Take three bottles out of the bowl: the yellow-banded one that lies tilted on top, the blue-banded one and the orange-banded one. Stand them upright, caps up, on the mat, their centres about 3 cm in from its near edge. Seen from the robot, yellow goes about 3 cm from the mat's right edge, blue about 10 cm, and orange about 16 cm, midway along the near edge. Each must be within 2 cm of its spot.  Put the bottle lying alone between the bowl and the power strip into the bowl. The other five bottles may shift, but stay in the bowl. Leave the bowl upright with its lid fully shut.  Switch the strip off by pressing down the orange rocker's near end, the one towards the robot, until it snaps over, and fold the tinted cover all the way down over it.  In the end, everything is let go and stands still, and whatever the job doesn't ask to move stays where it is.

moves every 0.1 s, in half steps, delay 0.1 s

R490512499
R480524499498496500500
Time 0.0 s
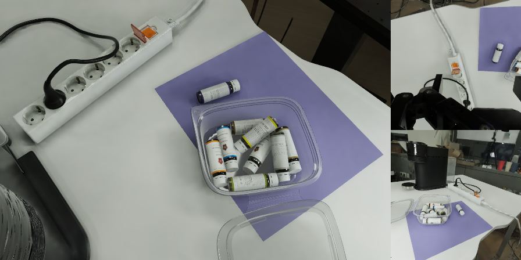C562 R530551373473596507546519413088e651462423

R460546497498494498484
R444564498496492498484
R434574502498488496486
R428580505498488496483
R424580505500486496488
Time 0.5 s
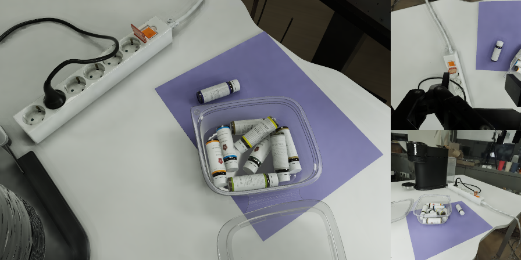C562 R524561372475597503549515414070e641458419

R420578505500486498490
R432556506500488498500
R430556506500488498487
R426558503500488498487
R422564501500486498489
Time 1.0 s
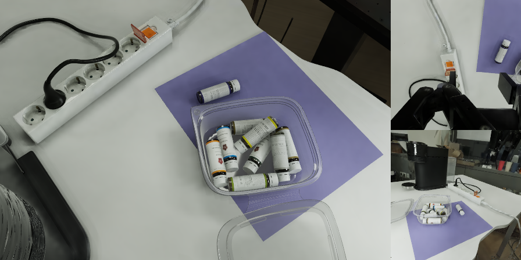C562 R514573372476597500554513417048e624453412

R434554498500490498500
R432558494498490498487
R429562489496488498487
R425568489494486498490
R434556494496490498500
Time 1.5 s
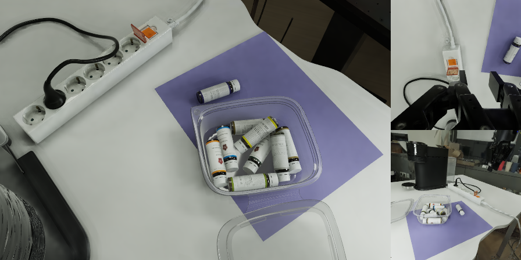C562 R504584372478597497559511420033e608453405

R432560494498490498488
R428564493498488498487
R422570491496488498489
R432558494498490500500
R428562493498488500487
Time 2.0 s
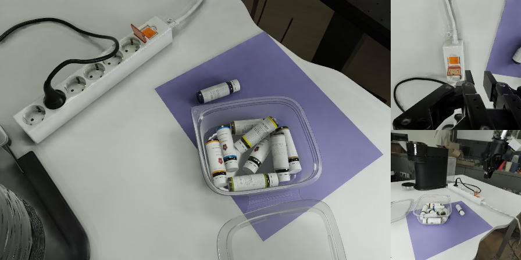C562 R495596372480598494563508423020e592457397

R426566493498488500488
R422572493496488500488
R434558496496490500500
R436566498496490500493
R442566496496492500493
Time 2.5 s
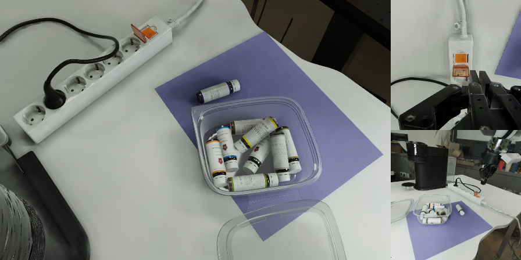C562 R486607371482598492568506427006e578464391

R446566495496492502495
R456550495498494502500
R466546496
R472538496
R478534495
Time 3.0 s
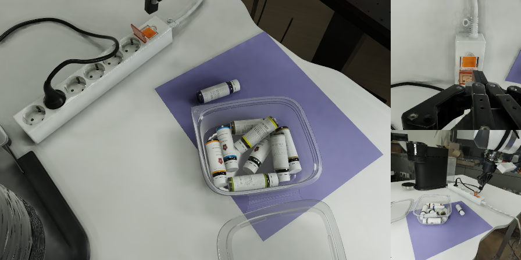C562 R481617371483598491569505428001e569470389

R480530497
R482526499
R482522499
R482518499
R482518499
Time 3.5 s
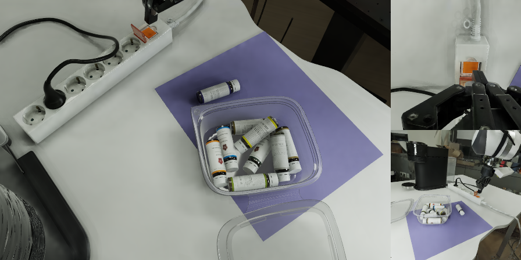C562 R481622370483598491570505428001e565474388

R484518499
R484514499
R486510499
R484504499
R486500499
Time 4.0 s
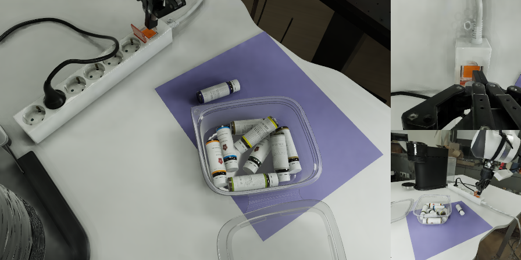C562 R480625370483598491570505428001e563475388

R486498499
R486498499
R488500499
R492500499
R496502500
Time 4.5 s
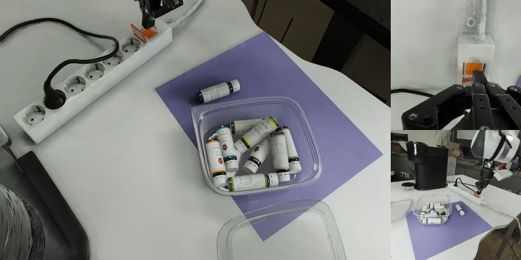C562 R479625370482598490570505429001e562476389

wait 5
R502504502
R504510504
R506512504
R506516504
R506518504
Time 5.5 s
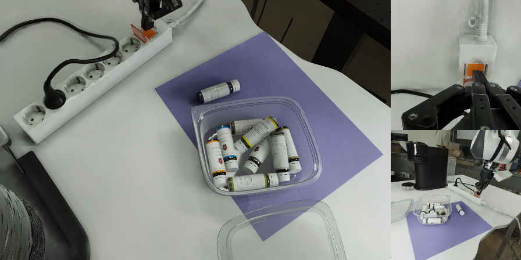C562 R479626371482598490570505429001e561477389

R504516502
R504518502
R502518500
R500516500
R500518500
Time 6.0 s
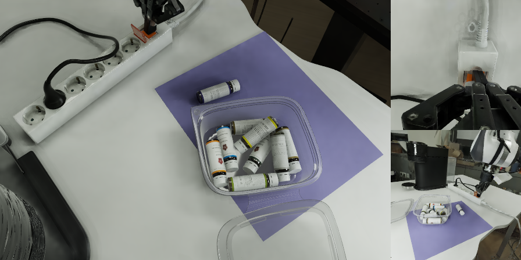C562 R479629371482598490570506429001e560478389

R500522500
R500524500
R500530500
R500536500
R500500500
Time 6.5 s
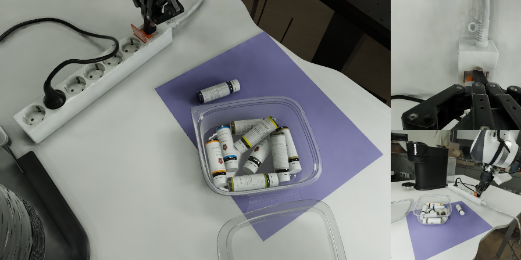C562 R479629371482598489570506429001e560478390

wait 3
R500480498
R498458496
R491444489
R489432483
R491442481
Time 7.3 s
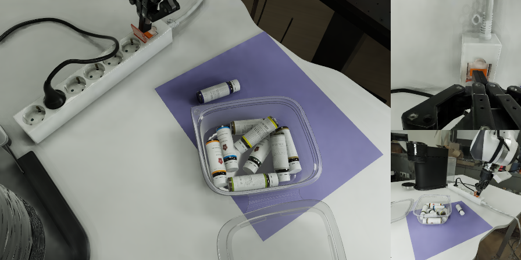C562 R476625369481598489571506429001e561477389

R495456484
R499470488
R503480492
R504486496
R508488501
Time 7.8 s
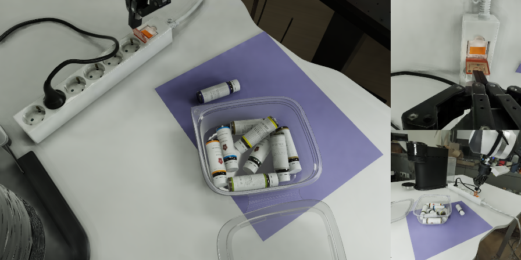C562 R474620366480597489571506430001e563475388

R508490503
R510490503
R510490503
R510490503
R508490503
R508490501
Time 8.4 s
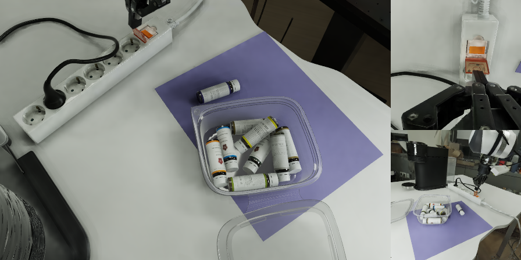C562 R474620366482598490571506429001e564475387

R506492500
R506496502
R506500502
R506502502
R506502502
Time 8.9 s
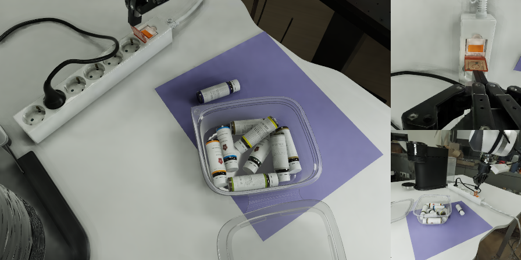C562 R474619366482598490570505429001e565474387

R504502502
hold
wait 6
R492500494
R485502487
R474506474
